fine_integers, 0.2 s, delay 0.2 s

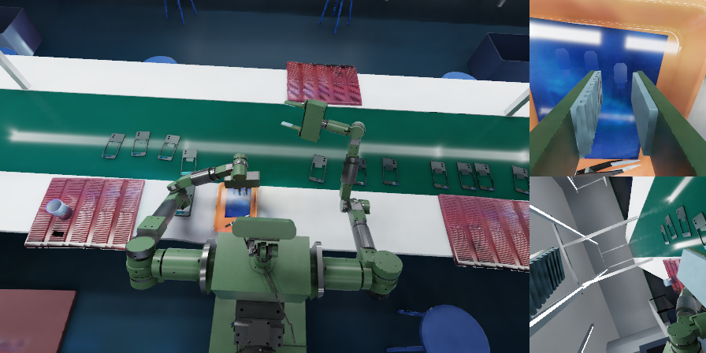R 599 -63 385, 34 94 -8, -35 5 -93, 86. L 413 107 39, 0 0 -100, 10 -99 0, 23. Camera -193 2 1247, 50 1 -87, 5 -100 2
59941,-6310,38472,-15488,5724,45,8600,41301,10715,3860,-31347,-1600,48,2253

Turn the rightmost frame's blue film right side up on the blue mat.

59884,-6093,38367,-15499,5730,38,8600,41301,10486,3735,-31357,-1652,41,2080
